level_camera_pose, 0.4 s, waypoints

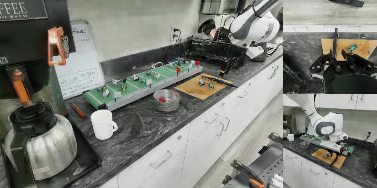R 458 355 852, -14 98 16, -75 0 -66, 46. Camera 425, 0 49 87, 100 1 0
R615589463486598516425500434046

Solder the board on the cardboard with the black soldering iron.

R614601465485597517424500435046
